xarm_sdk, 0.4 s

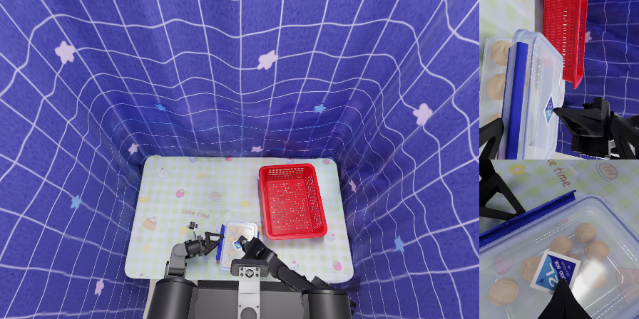R 235 28 97, 44 58 -68, 80 -60 1, 0. L 250 126 118, 36 -89 -27, 6 -26 96, 100. Camera 21 8 1299, 46 3 -89, 3 -100 -2
right.set_servo_cartesian([234.9, 27.6, 97.1, 179.6, -46.8, 53.3])
right.set_gripper_position(0)
left.set_servo_cartesian([250.4, 125.7, 118.0, 105.4, -2.1, 21.3])
left.set_gripper_position(848)

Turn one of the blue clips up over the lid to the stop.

right.set_servo_cartesian([232.7, 18.0, 68.9, 180.0, -42.3, 52.6])
left.set_servo_cartesian([251.7, 113.3, 129.2, 105.2, -3.8, 20.3])
left.set_gripper_position(849)
